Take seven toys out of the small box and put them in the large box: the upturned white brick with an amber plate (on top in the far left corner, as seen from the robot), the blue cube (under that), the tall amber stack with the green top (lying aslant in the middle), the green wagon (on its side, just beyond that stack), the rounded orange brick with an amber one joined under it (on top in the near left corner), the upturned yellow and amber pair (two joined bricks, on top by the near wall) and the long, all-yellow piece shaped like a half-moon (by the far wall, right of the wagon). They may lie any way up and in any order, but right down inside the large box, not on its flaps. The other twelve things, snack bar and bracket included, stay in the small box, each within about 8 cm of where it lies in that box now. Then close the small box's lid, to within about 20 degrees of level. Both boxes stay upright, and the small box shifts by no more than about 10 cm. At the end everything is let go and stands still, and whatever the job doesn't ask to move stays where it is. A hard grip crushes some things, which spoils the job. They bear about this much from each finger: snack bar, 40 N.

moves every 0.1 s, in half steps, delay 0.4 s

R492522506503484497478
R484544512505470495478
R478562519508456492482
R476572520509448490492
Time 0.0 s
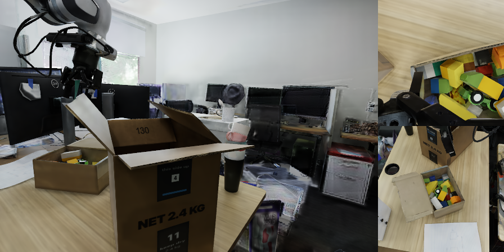C512 R409521409486594470406497535087e367429325

R476574520509446490500
R478572519511446490500
R480570520511446490500
R481570518511444490500
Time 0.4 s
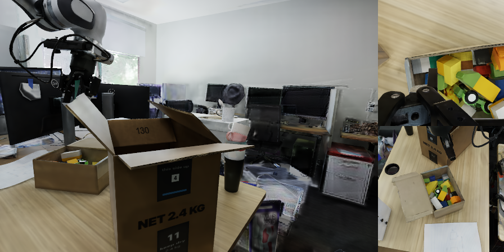C512 R407527411491595471403498522065e367429325

R481570518511444490500
R480570520511444490500
R480566520510448492500
R483558518508452492500
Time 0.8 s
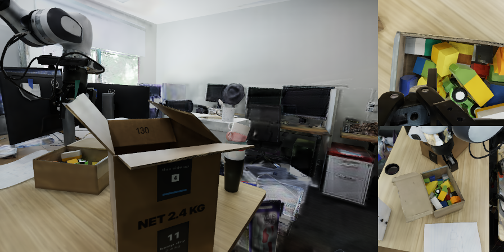C512 R403538415502597475400501496066e365429325

R486548515508460494500
R493532511505472495500
R495524509505476497500
R497520510505480497500
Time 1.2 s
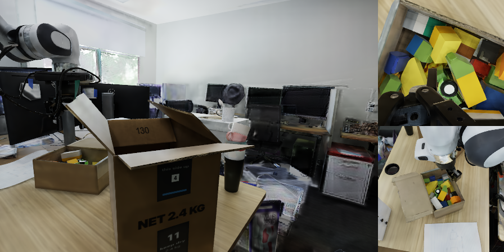C512 R399548418512597481405506471066e364429326

R497520512505480497500
R495520511505482495500
R495520509505482497500
R495520509505482497500
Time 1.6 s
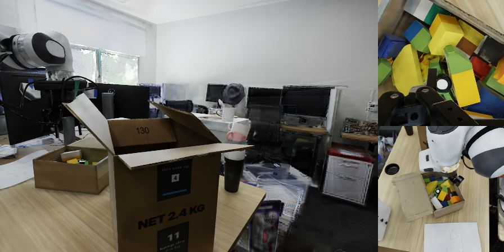C512 R397554419516598485410509458066e364430327

R495520509505482497500
R498514508503486497500
R498508506502490499500
R500504506502494499500
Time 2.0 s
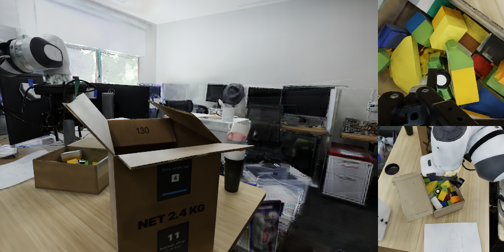C512 R396556420519598488413511451066e364430328

R500502506
R501500504
R501502504
hold
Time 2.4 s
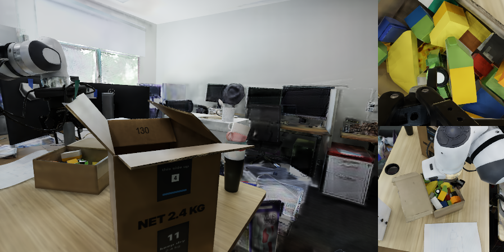C512 R396558420520597490416512447066e364430328

hold
hold
hold
hold
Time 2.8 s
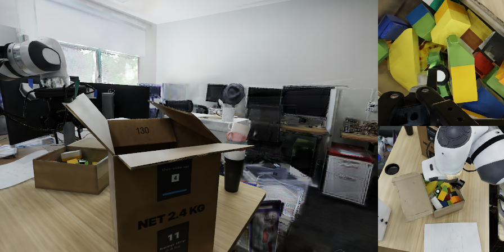C512 R396558421520597491417512446066e364430328

R508526500
R515548500500498500500
R516564500
R515564500
R512556501
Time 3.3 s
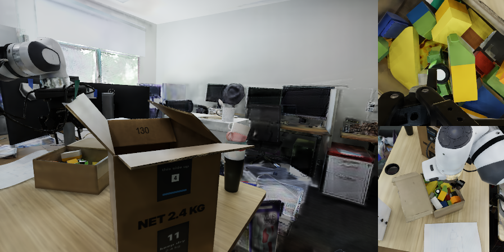C512 R396559421521597491417513445066e364430329

R510544503
R510534503
R510528501
R510524501
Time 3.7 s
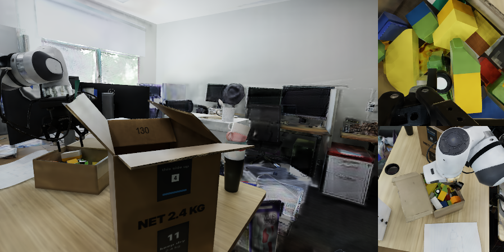C512 R397566420521597492419512443066e366431333

R510522501
R510522501
R509522498
R508516500
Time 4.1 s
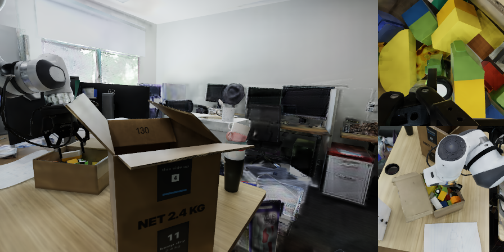C512 R398572421520598491419512442066e368433337

R508510500
R506506500
R506502500
R506502500
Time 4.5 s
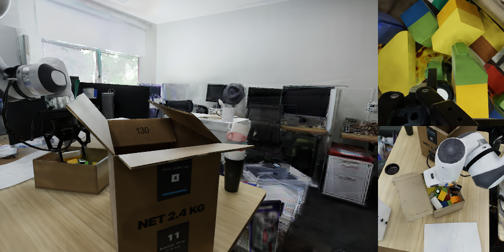C512 R399575420520598492419512442066e369433338

R506502500
R506502502
hold
hold
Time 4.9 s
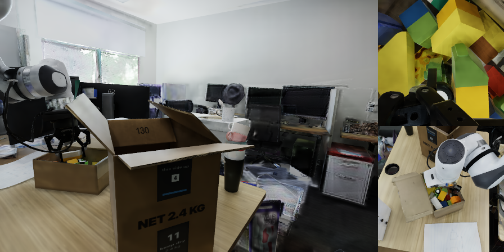C512 R399575420520598491419512443066e370434339

hold
R497498503
hold
hold
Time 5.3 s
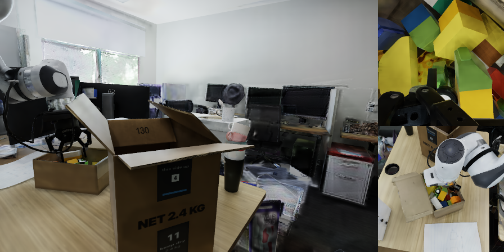C512 R400576420521597491418513445066e370434339

hold
hold
hold
hold
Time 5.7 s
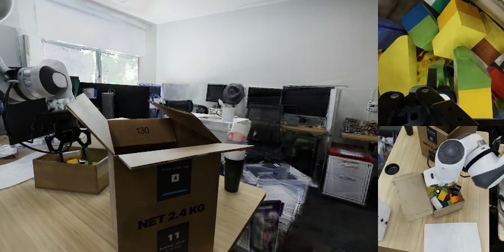C512 R399576420521597491418513445066e370434339

hold
hold
hold
R501506498
R502512499
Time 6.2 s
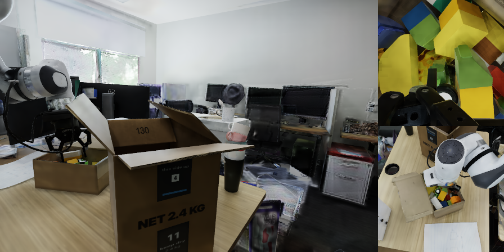C512 R400576421521597492418513445066e370434339

R502516499
R504520499
R504520501
R504522501
R503522503
R503522503
R503520503
R504520501
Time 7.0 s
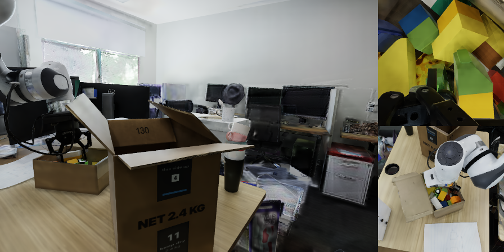C512 R400578420521597491418512444066e371434341

R501514502
R501510502
R501506504
R501504504
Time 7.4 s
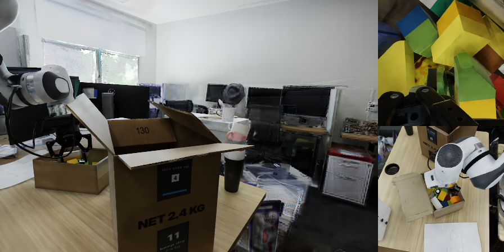C512 R400580419521597490418512444066e372435342

R501504504
R499504502
hold
hold
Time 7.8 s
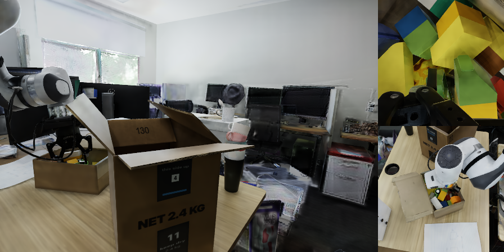C512 R401581419521597490418512444066e372436343

hold
hold
hold
R501498498502498501460
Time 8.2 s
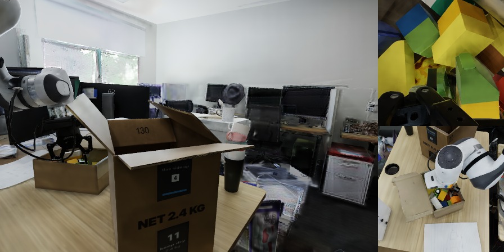C512 R401582420521597491418513445066e372436343

R501498498502498501460
R501500498500498500460
R499500496499500502460
R499500496499500502460
R501498496499500502466
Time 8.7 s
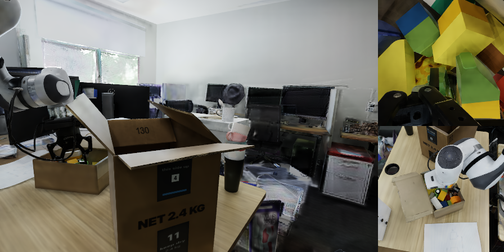C512 R401582420521597492418513445058e372436344

R501498496499500502467
R501498496499500502467
R499498496499500502467
hold
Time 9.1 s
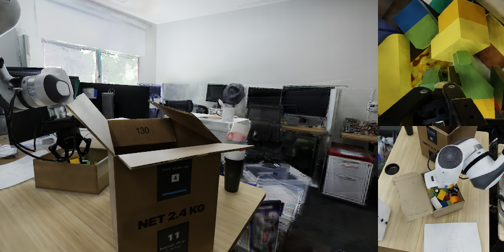C512 R401582420521597492418513445032e372436344

hold
hold
hold
hold
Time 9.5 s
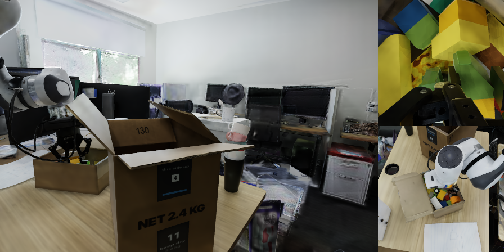C512 R401582420521598492418513445032e372436344

hold
hold
hold
hold
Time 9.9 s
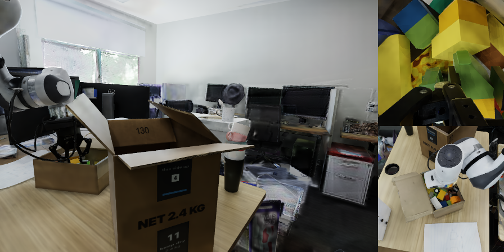C512 R401582420520598492418512445032e372436344

hold
hold
hold
hold
R499488498
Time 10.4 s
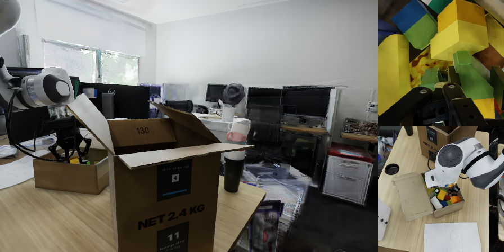C512 R401582420520598492418512444032e372436343

R496478493
R488444484
R481414476
R473378468
R469352461
R473338455503504497490
R479332455503512497490
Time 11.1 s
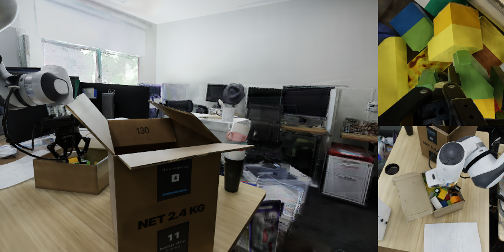C512 R400579418519598492417511445032e371434340

R493338457507526496490
R505344460509536496490
R517362467511546497490
R529374470513552499490
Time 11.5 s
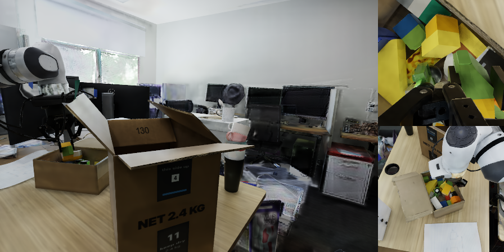C512 R397561414519598491416511446032e363429325

R537386479513556499490
R541392484513558499490
R542400489511558499490
R544406491510560501490
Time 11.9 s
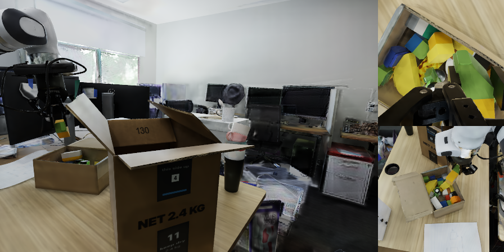C512 R397539408519598492409515461032e355428307

R546412492510560501490
R548416490510560501490
R550420491510560501490
R551424489510560501490
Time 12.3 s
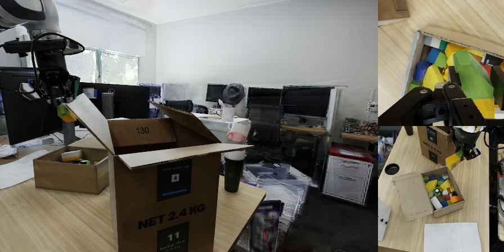C512 R403525403518598494402517487032e351429298

R553430487510560501490
R554434485510560501490
R556442484508560502490
R559446483508560502490
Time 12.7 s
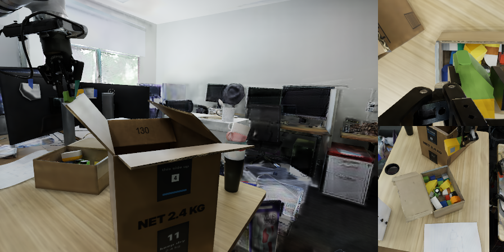C512 R410515400516599494403517516032e349429296

R561454481508560502490
R563460480508560502490
R564466478508560502490
R564472476507560504490
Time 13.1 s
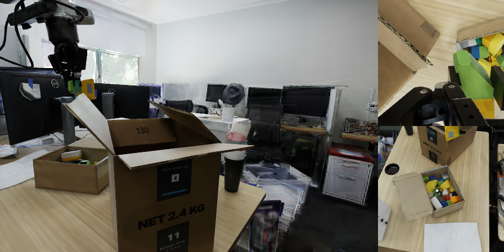C512 R417507396515599495411516542032e347430296

R567478474507560504490
R569482475507560504490
R571488474507562504490
R573492476507562506490
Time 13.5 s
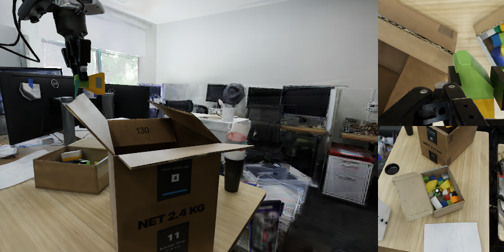C512 R426503391514599496426513566032e346430296

R575498476507562506490
R578500478505560505490
R581504476505560503490
R583506477505560503490
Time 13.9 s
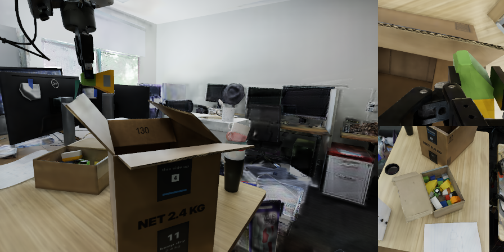C512 R434502385512599497447509584032e346430297

R585508477507560504490
R588510480508560502490
R591512479508562502490
R591514479508562502490
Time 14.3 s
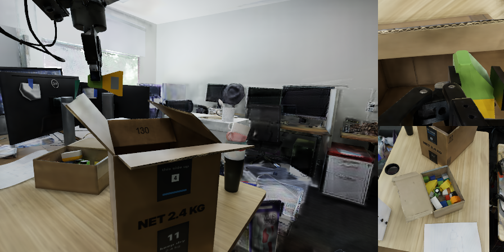C512 R443503378509600497472506596032e348429300

R593516479508560502490
R593518477506560502490
R591518479506558502490
R583516483506552502490
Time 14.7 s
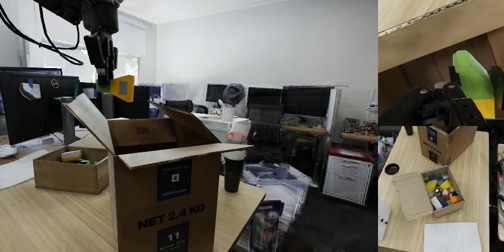C512 R452505372506600498500502600032e350428303

R575512489504544501490
R561506498502532501490
R553504502502528501490
R551504503502524501490
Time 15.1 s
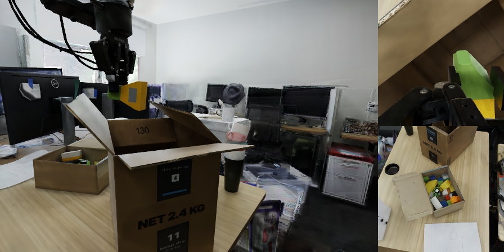C512 R461509366504600499527499596032e355428306

R549504503502524499490
R549504501502522499490
R547504502502522499490
R547504502502520501490
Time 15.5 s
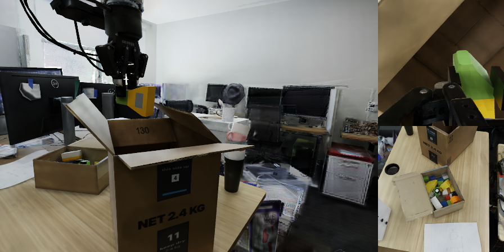C512 R466510363503600500541499591032e358427308

R547504502502520501490
R545502504500516500490
R540502506501514498490
R535500509501510498490
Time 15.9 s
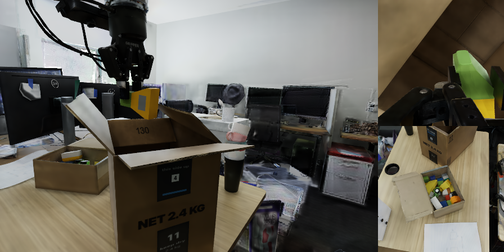C512 R469511361503600501548498588032e360427308

R530498510501508498490
R528498510501508498490
R528498510501508498490
R527500509
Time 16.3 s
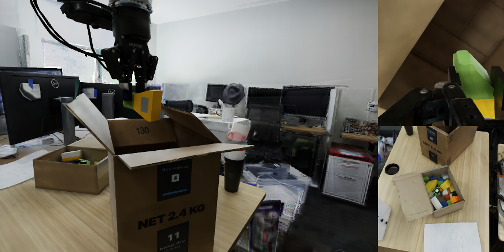C512 R471512360502600501552498585032e361427309

R518502509
R511502507
R503500505
hold
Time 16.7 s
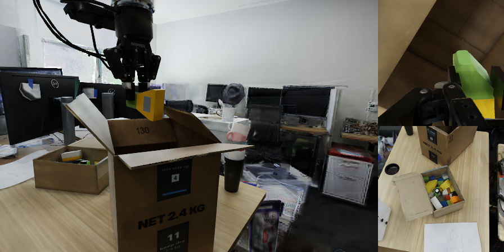C512 R473511360503600502554497584032e362427310

R496496499
R494498498
R495498497
R495498497
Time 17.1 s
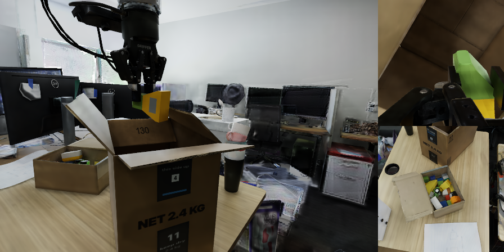C512 R475512361503600502555497583032e365427311

R495498497
R495498497
R495498497
R495498497
R495500497
R495502497
R495502497
R495504497
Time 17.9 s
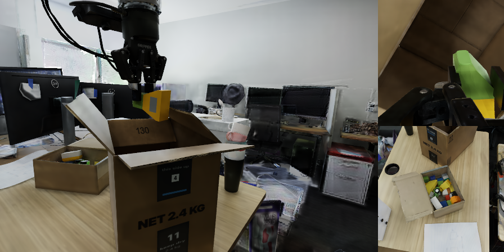C512 R475512362503600502555497583032e365427311

R495502497
R497502497
hold
hold
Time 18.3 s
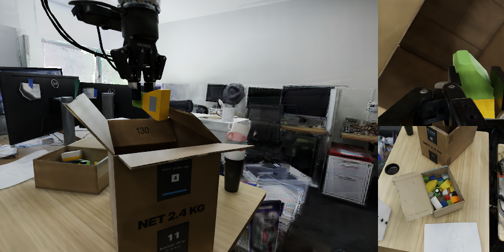C512 R475511362503600502555497583032e364427311

hold
hold
R498530499
R496560499
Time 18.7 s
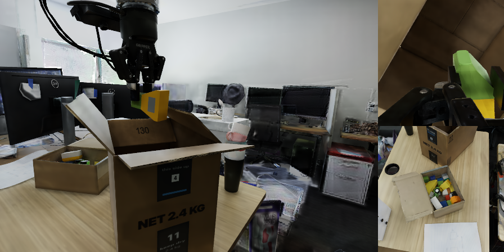C512 R474512361503600502555497583032e364427310

R496560499500498500490
R500574500
R504582501
R507570504
R507578504
R507584504
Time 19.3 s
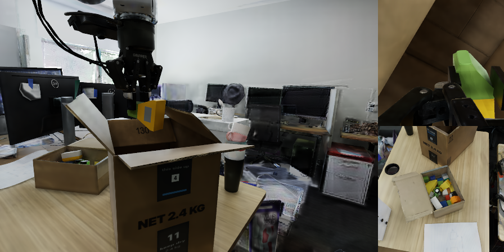C512 R472518360502600501555498583032e364427310

R510570503
R515574506
R523578508
R539564517
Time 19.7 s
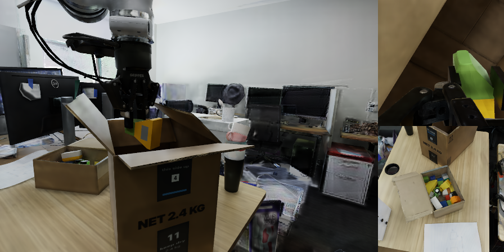C512 R471528360502600501555498584032e365428311

R554552523
R557520526
R561492529
R559474528
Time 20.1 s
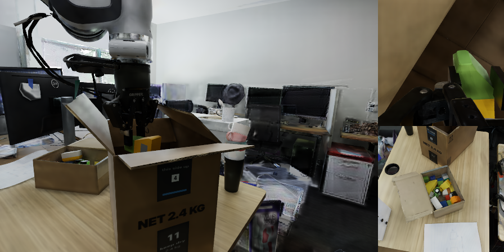C512 R471538360502600501555498584032e368428313

R555468527
R540478521
R527488515
R512496509
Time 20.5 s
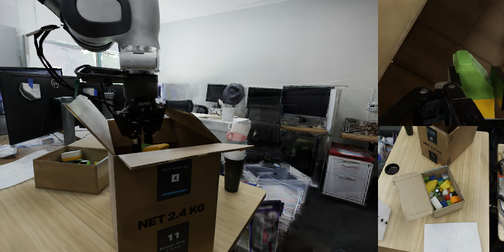C512 R476541362504600500555498584032e373429316

R503500505
R496500501
R492498498
R486498496
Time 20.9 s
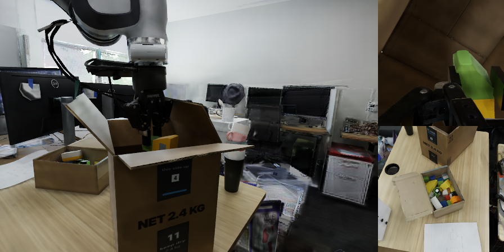C512 R480537364505600501555496584032e375429317

R483496495
R483496495
R485496496
R488496497
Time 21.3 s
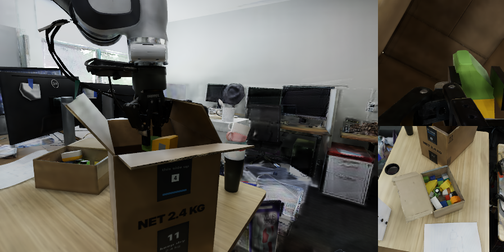C512 R480537364505600501555497584032e375429317

R492496498
R494498498
R494498500
R496498501
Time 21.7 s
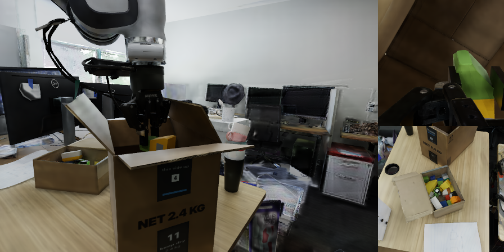C512 R479537363504600501555497584032e374429316

R496498501
hold
hold
hold
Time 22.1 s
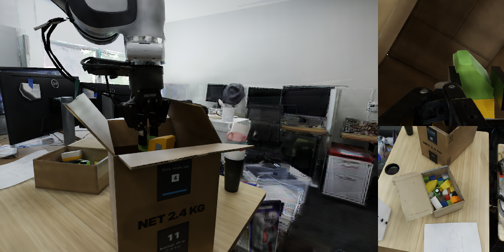C512 R478537363504600501555498584032e374429316

hold
hold
R502526494497512503490
R503552488495522505490
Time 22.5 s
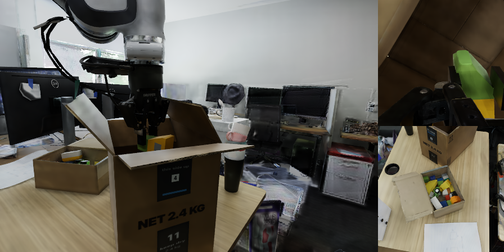C512 R478537363503600501554497584032e373429316

R508576486495536505490
R518592488495544503490
R529598491496550499490
R535596495499554498490
R534590497499556496490
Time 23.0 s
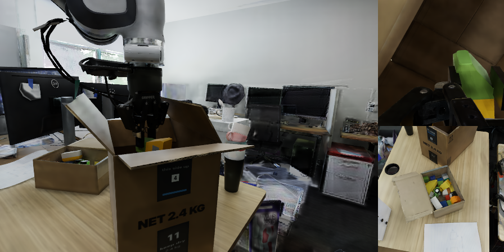C512 R477539362501600501558499581032e374429316

R532584496501556496490
R533576501502556494490
R534572503504556493490
R544576506505550489490
